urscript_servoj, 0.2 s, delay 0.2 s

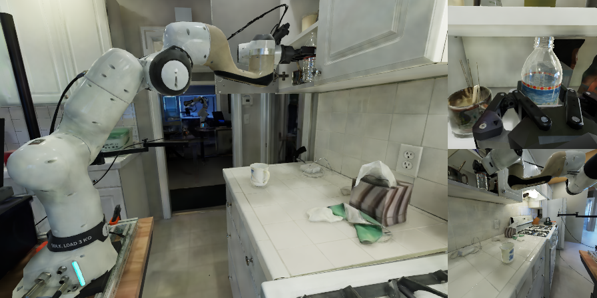R joints 7 37 18 -50 -94 154 -97, 889 225 596, 99 -10 0, -10 -99 0, 64. Camera 286 -521 382, 23 95 -22, 97 -24 -4
servoj([0.1149, 0.6516, 0.3090, -0.8728, -1.6391, 2.6852, -1.7009])
rq_move(70)

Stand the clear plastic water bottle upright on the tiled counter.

servoj([0.1128, 0.6116, 0.3024, -0.9271, -1.6557, 2.6768, -1.6676])
rq_move(71)
